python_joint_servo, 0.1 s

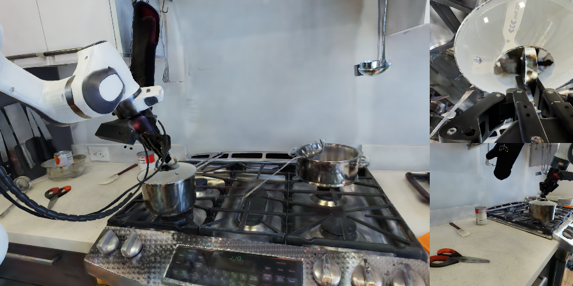R joints 19 -31 -16 -151 -20 147 20, 23 -488 198, -3 -45 -89, 100 -6 0, 14. Camera -563 1 428, 61 -75 -26, -79 -61 -8
arm.servo_j([0.329, -0.548, -0.272, -2.629, -0.347, 2.574, 0.348])
arm.gripper.move(0.014)

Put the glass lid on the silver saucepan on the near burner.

arm.servo_j([0.329, -0.548, -0.269, -2.629, -0.349, 2.573, 0.362])
arm.gripper.move(0.000)
